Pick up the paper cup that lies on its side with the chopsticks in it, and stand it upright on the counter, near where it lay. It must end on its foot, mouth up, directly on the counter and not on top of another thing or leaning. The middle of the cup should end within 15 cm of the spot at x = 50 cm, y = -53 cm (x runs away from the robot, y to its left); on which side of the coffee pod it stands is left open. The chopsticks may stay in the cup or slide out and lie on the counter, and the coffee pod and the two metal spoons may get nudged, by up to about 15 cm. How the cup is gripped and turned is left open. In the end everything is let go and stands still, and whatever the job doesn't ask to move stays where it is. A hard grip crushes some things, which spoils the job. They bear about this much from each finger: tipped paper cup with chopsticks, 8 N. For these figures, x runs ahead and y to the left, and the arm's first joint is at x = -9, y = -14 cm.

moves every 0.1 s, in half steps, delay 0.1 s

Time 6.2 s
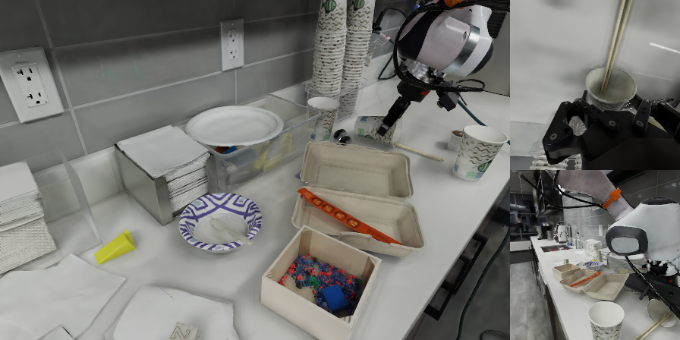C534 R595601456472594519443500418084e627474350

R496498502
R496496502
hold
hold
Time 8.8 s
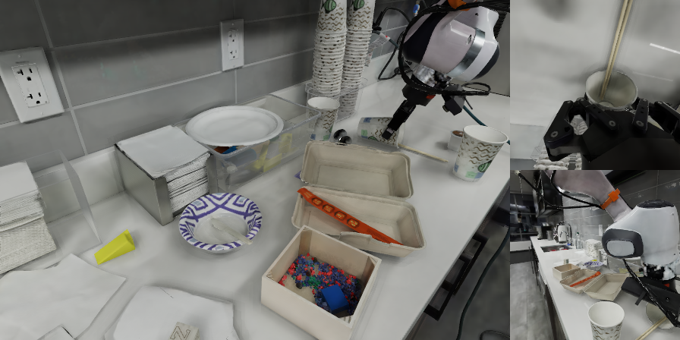C534 R598602454472594520443500418081e628473349

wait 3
R496484502
R496468502
R494436502494498491500
R491404504489496483500
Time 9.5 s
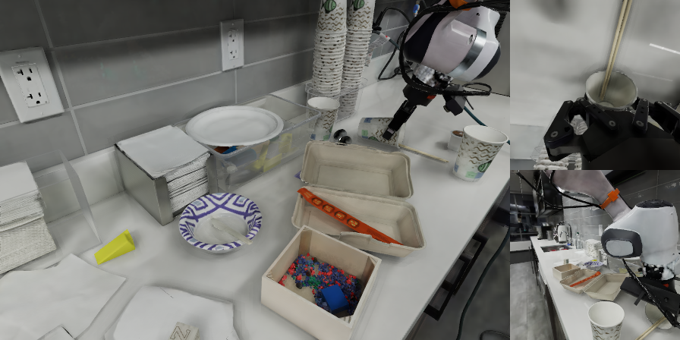C534 R598600453474595518444500417081e629471347

R488380507483492474500
R483370511481488469500
R484382513480484463500
R487398516482480460500
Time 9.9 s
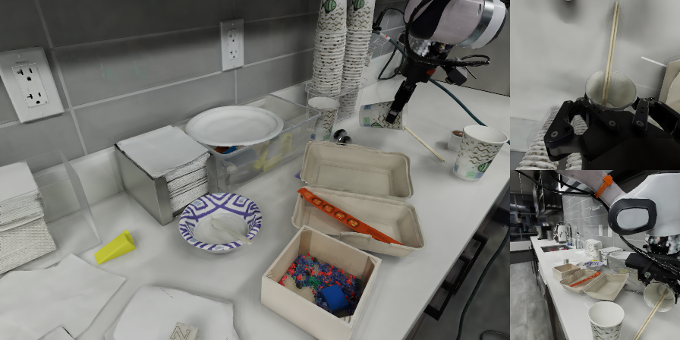C534 R595585451483598507451498413081e629469344

R489420520485476457500
R490436523486474456500
R490454528490472454500
R489466532492470454500
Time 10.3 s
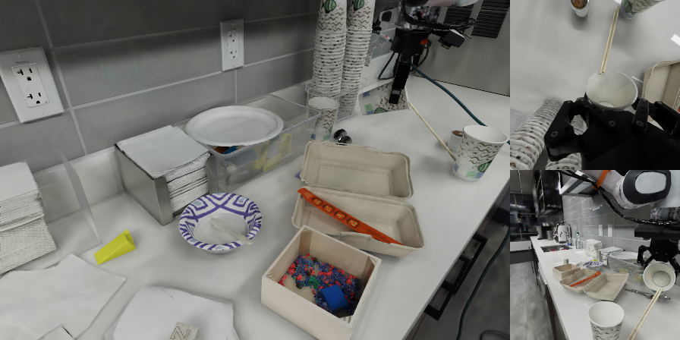C534 R592574449500600496466497406081e626470343

R488476533494468453500
R488480533496464454500
R492484533499474466500
R494486533502474467500
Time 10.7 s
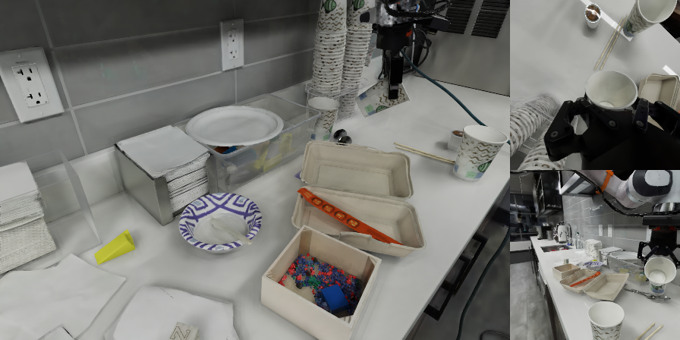C534 R590573450519598494482497402081e621474346

R498484531503470464500
R497484529503464460500
R490486528505460459500
R487486527507464465500
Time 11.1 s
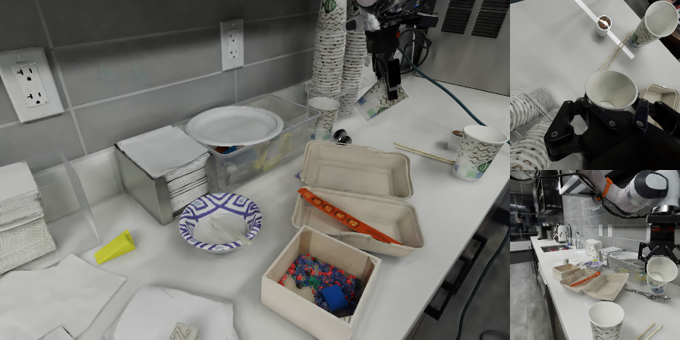C534 R589574451535594498502497400081e616478347

R491486525507470469500
R497482525506482478500
R502480527507492484500
R505476528508496488500
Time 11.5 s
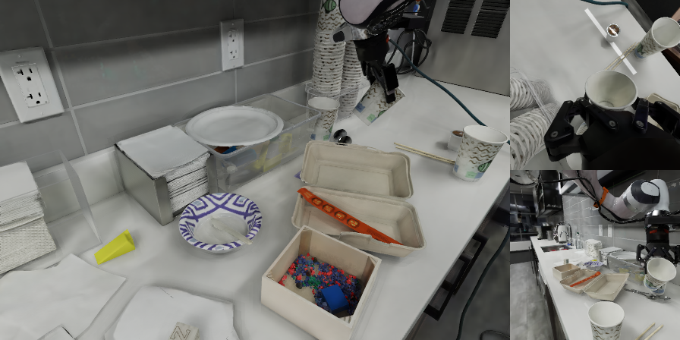C534 R588575450541591502512497401081e613479347

R504476526507498491500
R502476525507500491500
R502476525507500491500
R500480522508500493500
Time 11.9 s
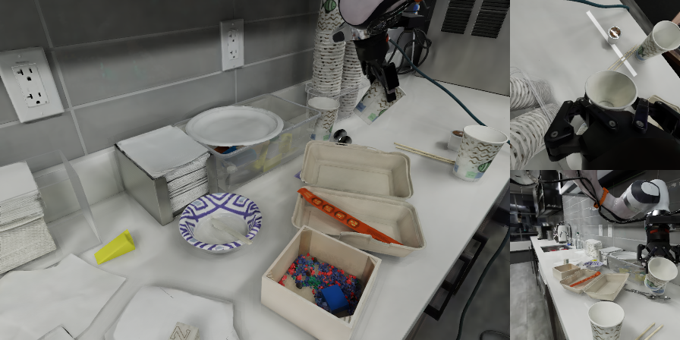C534 R589573452543590503512498401081e612480347

R497488514506500493500
R496496506
hold
hold
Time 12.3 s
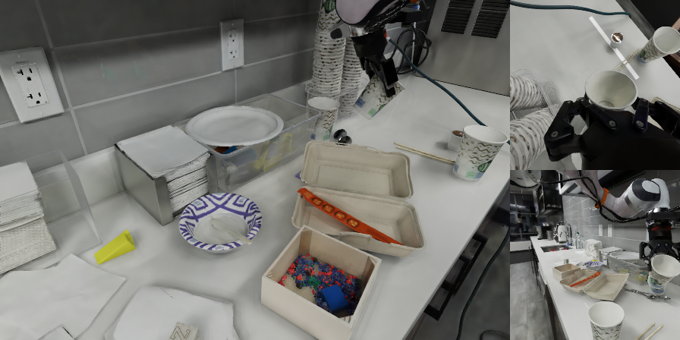C534 R588572454546589506513500401081e611481347

hold
hold
hold
hold
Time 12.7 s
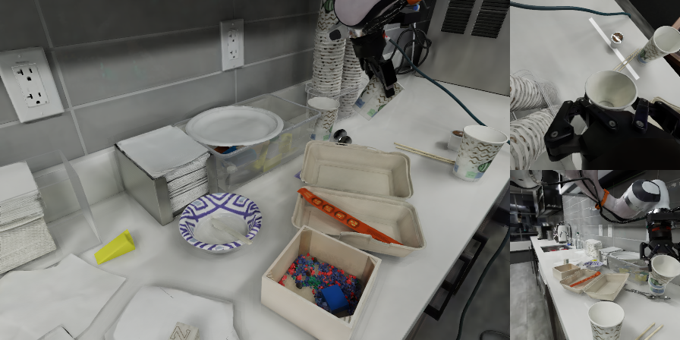C534 R588572454546589506512500401081e611481347

hold
R508502503499494498500
R517504510501488493500
R530512520503478486500
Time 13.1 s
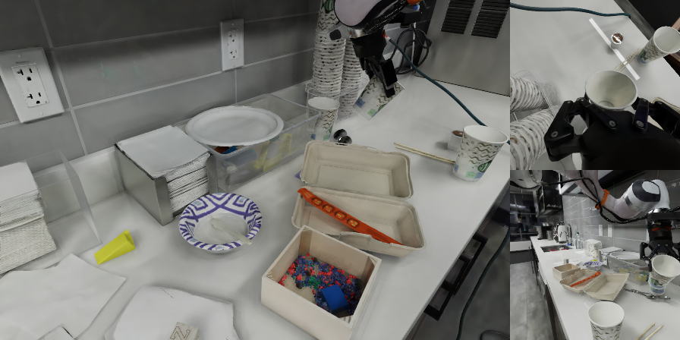C534 R589572455547588507513501401081e611481347

R538520530502468480500
R542528535504460477500
R543532537505456474500
R542532535507454475500
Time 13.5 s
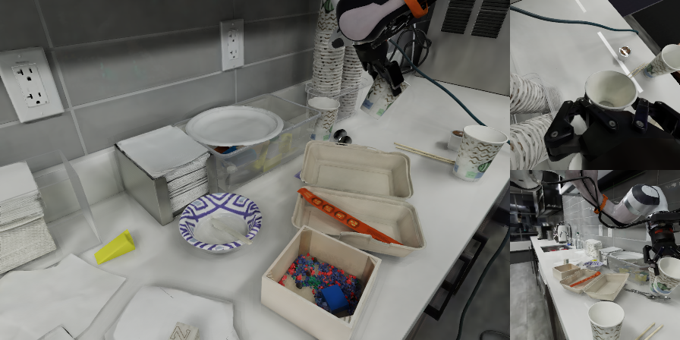C534 R596574461558579520530502405081e610482347

R541532533507454475500
R539532527508454477500
R538532524508456477500
R533532517509456479500
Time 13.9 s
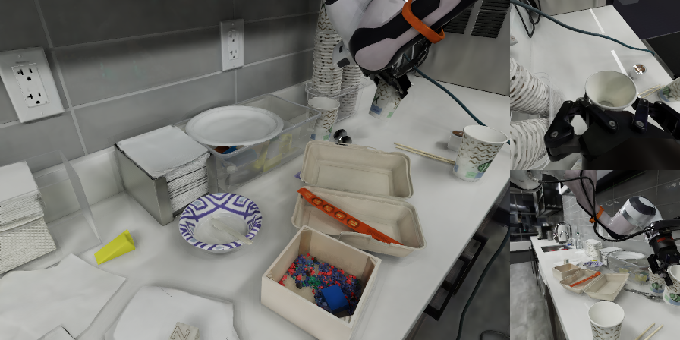C534 R602576467563570535548502412081e609481346

R531532511511456480500
R526536507513458484500
R522538502513458484500
R517540495514460486500
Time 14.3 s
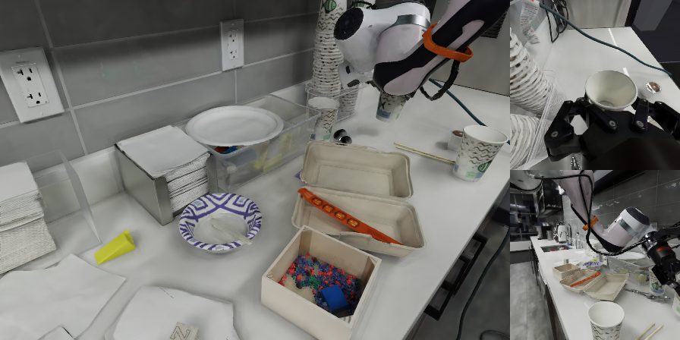C534 R606580472561557554566501425081e607481344

R514542492514460488500
R508542488513466490500
R505542485510472494500
R501542482504482498500
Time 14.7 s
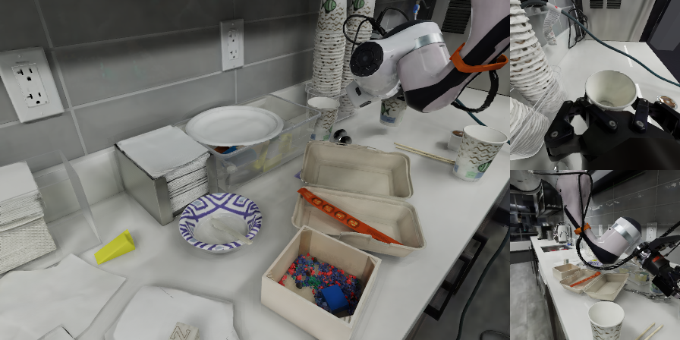C534 R608583473555546570579501438081e605481342

R500540483499490503500
R500538485495494504500
R502534488495496504500
R502534488495496504500
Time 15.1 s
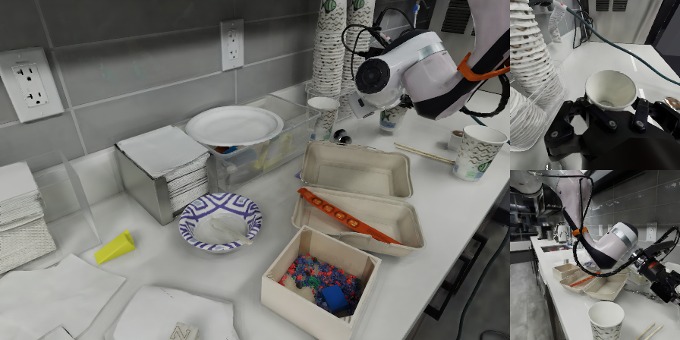C534 R607586473553544573581501441081e603483341

R502536488495498504500
R502532488495498504500
R501526491496498506500
R499522492496498506500
